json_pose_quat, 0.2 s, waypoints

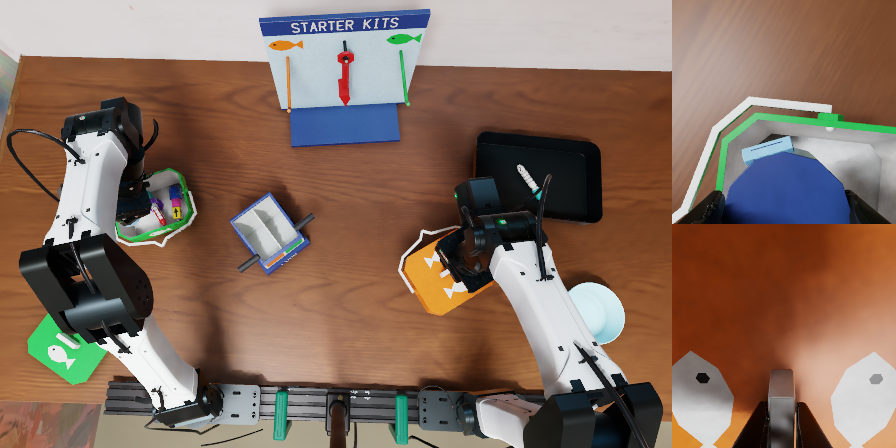R 263 -211 101, -4 1 -100, -85 -52 3, 9. L 355 429 112, -26 42 -87, 88 47 -4, 45. Camera 145 6 874, 25 1 -97, 3 -100 0
{"right": {"position": [0.263, -0.211, 0.101], "rotation": [0.006, 0.872, -0.490, -0.018], "gripper": 0.009}, "left": {"position": [0.355, 0.429, 0.112], "rotation": [0.229, -0.504, -0.825, -0.115], "gripper": 0.045}}

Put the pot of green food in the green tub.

{"right": {"position": [0.268, -0.205, 0.104], "rotation": [0.001, 0.822, -0.569, -0.006], "gripper": 0.000}, "left": {"position": [0.359, 0.431, 0.119], "rotation": [0.226, -0.493, -0.830, -0.129], "gripper": 0.000}}
